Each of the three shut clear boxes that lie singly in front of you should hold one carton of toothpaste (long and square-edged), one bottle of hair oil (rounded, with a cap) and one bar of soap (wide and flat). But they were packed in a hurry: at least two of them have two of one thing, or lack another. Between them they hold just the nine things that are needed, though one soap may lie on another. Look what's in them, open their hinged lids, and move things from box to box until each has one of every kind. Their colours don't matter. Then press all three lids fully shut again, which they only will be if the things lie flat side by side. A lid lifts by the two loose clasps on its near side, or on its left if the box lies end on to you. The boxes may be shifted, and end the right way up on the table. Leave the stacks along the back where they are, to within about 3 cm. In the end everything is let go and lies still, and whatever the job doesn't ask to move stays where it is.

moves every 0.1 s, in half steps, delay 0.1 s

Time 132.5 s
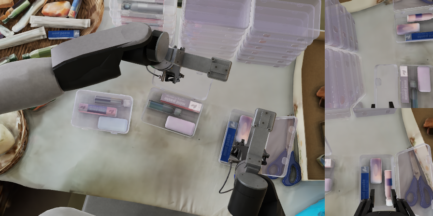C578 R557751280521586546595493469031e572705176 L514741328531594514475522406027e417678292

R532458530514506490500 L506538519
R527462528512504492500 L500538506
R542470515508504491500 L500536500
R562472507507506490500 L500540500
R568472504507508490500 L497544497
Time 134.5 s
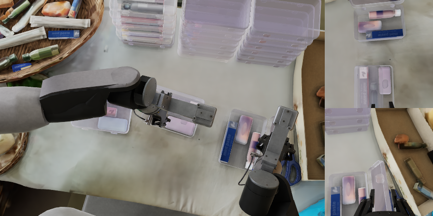C578 R575748284539577550589480460031e572704175 L505752300528596502472510405027e407686284

R449498517503494510500 L490538478493502504500
R437504520503492510500 L490546480488502503500
R448506515502494508500 L491540482490502503500
R450516514504494507500e474514505 L494532487
R444528516503494510500e474514503 L497530488
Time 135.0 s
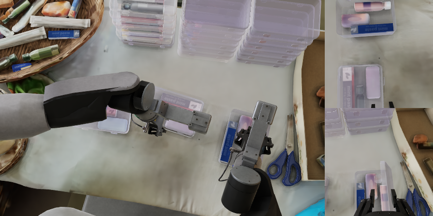C578 R560748288531578554593487464031e565710179 L503763294525596493470501405027e407690281

R450530508501496510500 L495524491
R461536509502494508500 L496518493
R457548510503492510500 L499516496
R470538504500494506500e494502500 L499514496
R482536503500496506500e497500497 L499514496
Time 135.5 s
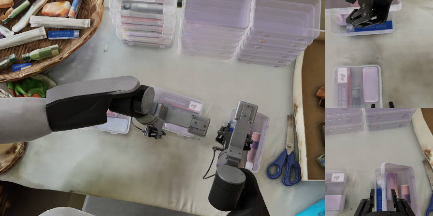C578 R549756291522579557595496470031e563711179 L502767293525596493470501405027e407692280

R476548505503494510500 L499514498
R485550498500496506500 L497510497
R492544494 L497506497
R498528499 L496474495
R498520499 L498444492
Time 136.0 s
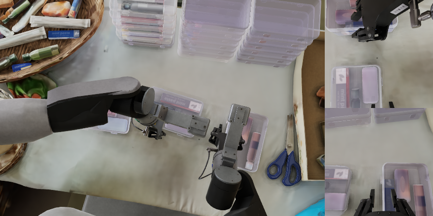C578 R545766292517579558596500472031e563711179 L502767292525597493470501405027e407692280

R499510502 L499448496
R498510501 L483450499500492494540
R498510501 L465446495499482490540
R498510499 L468456497499484490532
R499510498 L460472497498480486513
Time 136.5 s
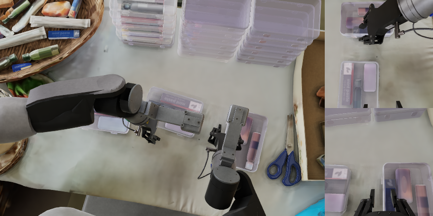C578 R545768293517579559596500472031e563711179 L498754291530595495476502403062e399689278

R499508496 L446480499499472482500
R495478497 L434486496496470480500
R493448498 L440486492496472480500
R493450504 L457494496499480488500
R510454491502496501540 L460494493497482490500
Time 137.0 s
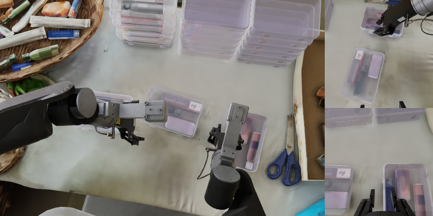C578 R544762292517580558596500473030e563711179 L486748292545589503499504400070e381690261

R526450476498494501540 L459488495498478486500
R537452475499494498528e528478473 L458492498499480488500
R543470469500492500509 L463496494497484490500
R549488459498490501500 L468494497497484490500
R553494460497492497500 L472496496498486492500
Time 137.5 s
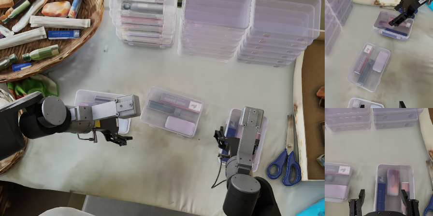C578 R550752287511580559598501479070e568706173 L478745292554584510516502401070e371687247

R541496468498494499500 L478498496498490494500
R530496475498496499500 L488500495
R527496478498496499500 L495502497
R520496484e534462488
R519496486498496501500e529466492
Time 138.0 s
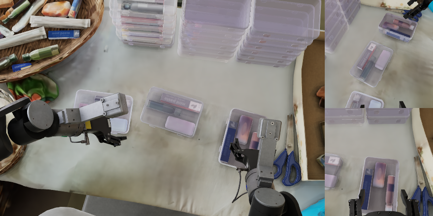C578 R558751280509581558599500484070e577696166 L474744291556582513522500402070e368683242

R515498487
R514498490
R510498491
R510498491500498500500
R510498491
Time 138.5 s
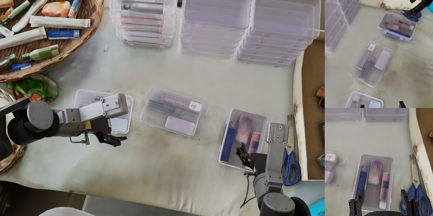C578 R561750278508581558599500486070e581691164 L474744291556582513522500402070e368683242

R509500493
R504500499
Le497492505
Le497492505
hold
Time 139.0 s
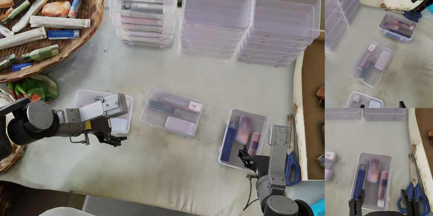C578 R562750277508582557599500487070e582689163 L474744291556582513522500402070e368683242

hold
hold
hold
hold
hold
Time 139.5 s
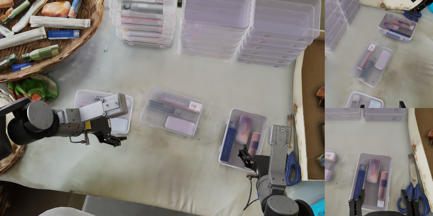C578 R563750277508581558599500487070e582688163 L474744291556582513522500402070e367683243

hold
hold
hold
hold
hold
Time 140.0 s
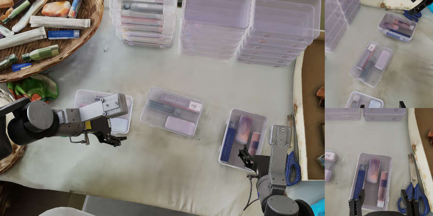C578 R563750277508581558599500487070e582688163 L474744291556582513522500402070e367682243

hold
hold
hold
hold
hold
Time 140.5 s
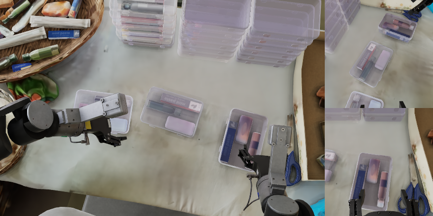C578 R563750277508581558599500487070e582688163 L474744291556582513522500402070e367682243

done
